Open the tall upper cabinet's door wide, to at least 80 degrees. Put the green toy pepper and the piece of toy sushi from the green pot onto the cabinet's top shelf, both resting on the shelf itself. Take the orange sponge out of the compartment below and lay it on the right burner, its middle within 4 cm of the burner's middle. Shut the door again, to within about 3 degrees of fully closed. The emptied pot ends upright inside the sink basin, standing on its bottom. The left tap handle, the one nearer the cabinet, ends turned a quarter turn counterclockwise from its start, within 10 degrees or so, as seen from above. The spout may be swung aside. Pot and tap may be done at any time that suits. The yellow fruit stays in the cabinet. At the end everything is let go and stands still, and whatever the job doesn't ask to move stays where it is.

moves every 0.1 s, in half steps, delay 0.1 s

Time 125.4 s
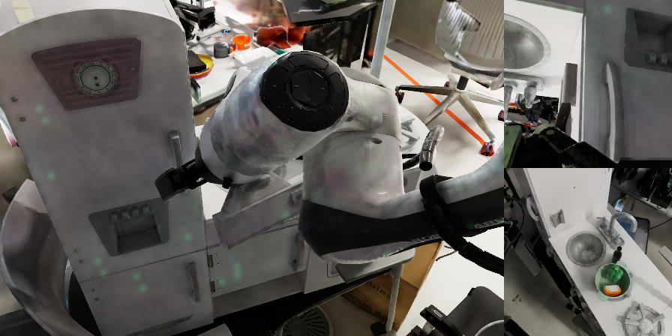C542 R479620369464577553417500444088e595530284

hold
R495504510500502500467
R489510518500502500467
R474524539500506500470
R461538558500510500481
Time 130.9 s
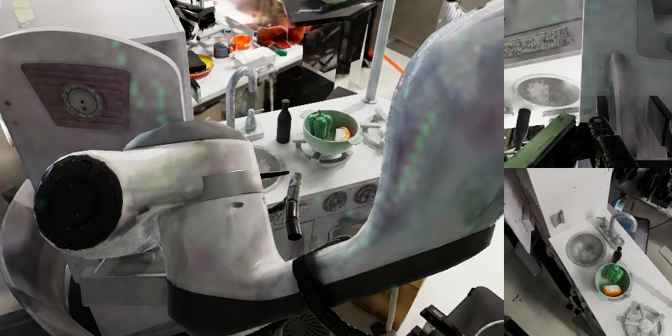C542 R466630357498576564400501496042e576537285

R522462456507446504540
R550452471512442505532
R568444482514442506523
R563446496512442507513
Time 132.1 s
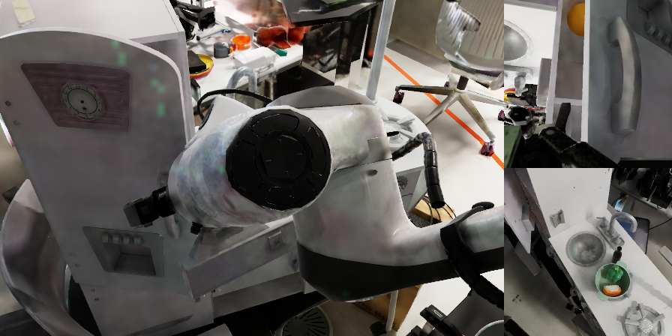C542 R472617355463571560415501447088e595528279

R505502496
R504498501
hold
hold
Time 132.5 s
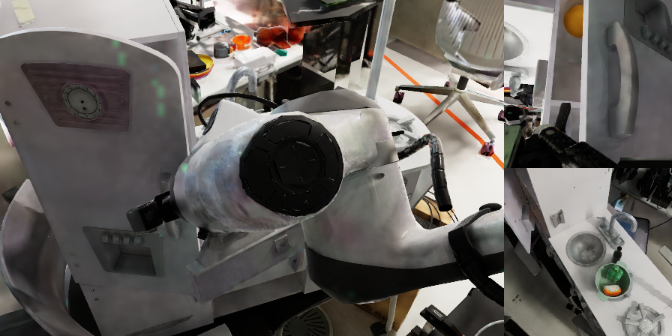C542 R473617354462571559416501445088e596528278

hold
hold
hold
R502496529501488502500
R505488557503474503500
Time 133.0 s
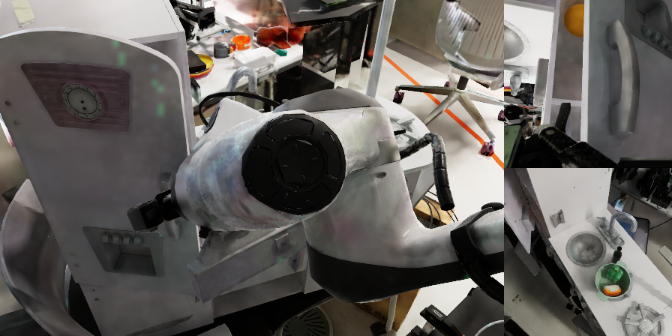C542 R473616354461571559416500445088e596528278

R509488564502472501500
R489490560502466499500
R460492541499460498500
R439494518499464498500
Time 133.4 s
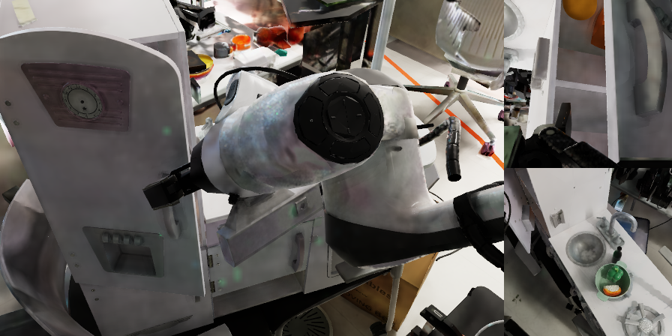C542 R474613362452569554425500434088e597528281

R428498505499468498500
R441498491499480498500
R456498484499488498500
R476498476500494500500
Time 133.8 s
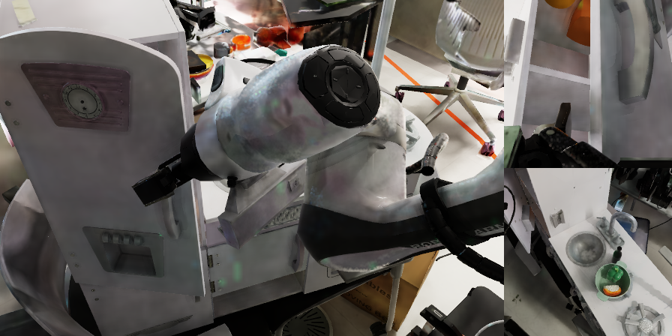C542 R468612362445569547435500424088e595529283

R490498472
R497498463
R503498453
R505496438
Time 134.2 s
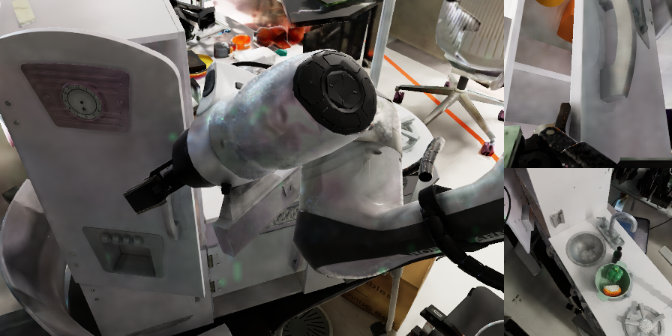C542 R466611358444569546437500422088e595529282

R504496430
R496498418
R488498412499506498500
R489500428499508496500
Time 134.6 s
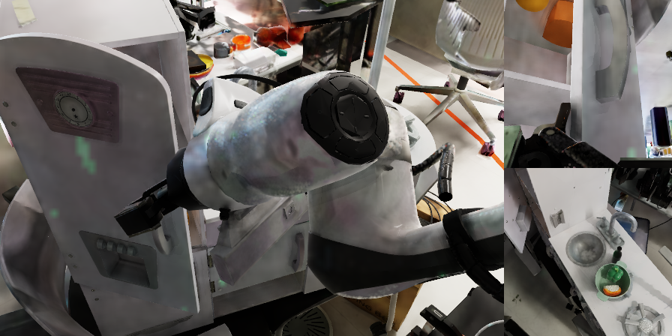C542 R465611348442568545438499421088e597528279

R478500432499516496500
R470498434501522496500
R467496445501522496500
R452490445501526498486
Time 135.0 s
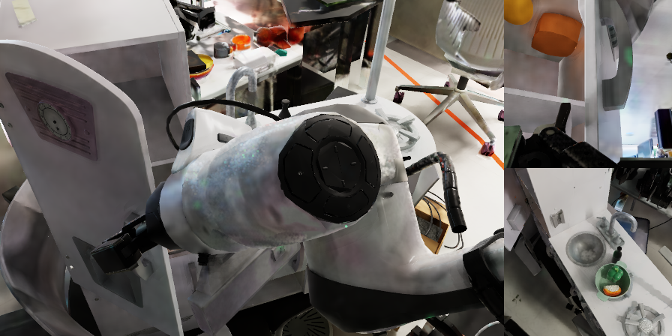C542 R462612335445569547434499424088e597527275

R441486449501532498486
R447488462501528498489
R432492460499530498482
R422496463499534498483
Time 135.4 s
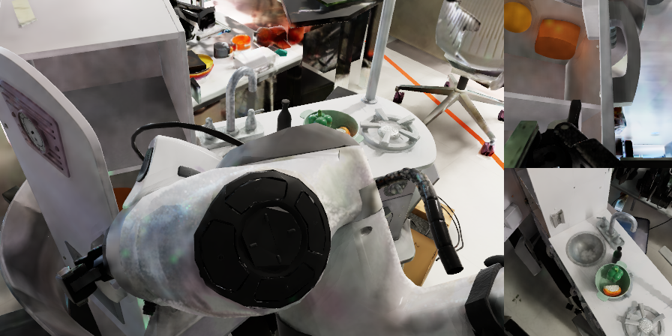C542 R457609326452570553426499433074e595528273

R408500463499538496465
R399502463497538497472
R413506474497530497482
R420512482495524497492
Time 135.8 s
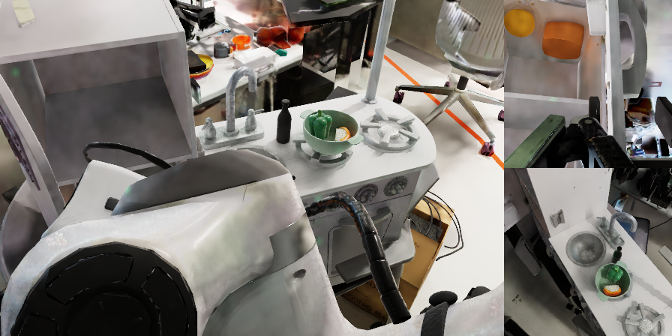C542 R449607320461569561416500446044e587530274

R430514490493522496500
R437514492493520496500
R442512488493518496500
R452514485493514496500
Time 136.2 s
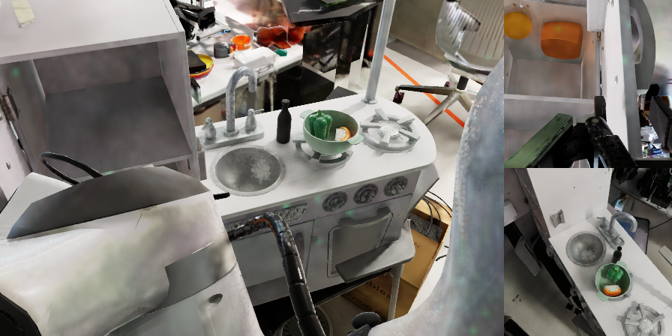C542 R440607318466570563412500453040e578534276

R460516485493512496500
R466516485490512495500
R469516486490512495500
R471516488490512495500
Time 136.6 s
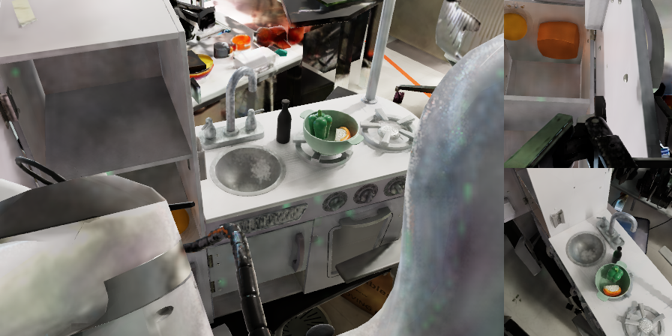C542 R436607317468570564410500456040e573537277

R471516486492512494500
R473518485492510494500
R479518485492508494500
R486518488492508494500
